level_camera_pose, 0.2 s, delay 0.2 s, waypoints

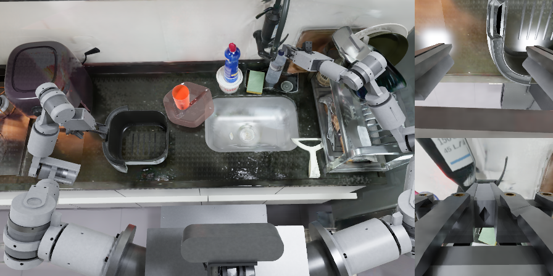R 299 971 707, -34 57 74, 93 31 19, 0. L -436 1093 399, 1 100 -1, 100 -1 0, 74. Camera 1298, 0 94 34, 100 0 0
R575743427466557574593531519000 L391773350501600499600499500074

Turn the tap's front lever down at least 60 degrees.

R570750434465558574593531520000
